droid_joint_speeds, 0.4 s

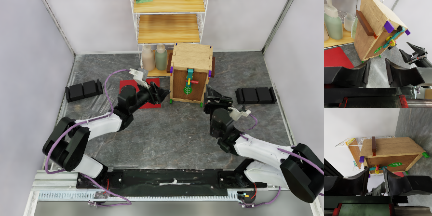R joints 40 65 20 39 49 94, 319 -164 209, 99 -14 -6, -6 3 -100, 45. L joints -33 84 37 42 12 -28, 344 25 188, 71 -70 -8, -58 -65 49, 45. Camera -189 12 955, 50 2 -87, 0 -100 -3

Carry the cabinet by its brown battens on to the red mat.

[-0.65, -0.16, -0.10, 0.01, -0.91, -0.08, 0.45, 0.27, 0.23, 0.13, 0.18, 0.17, -0.72, 0.45]
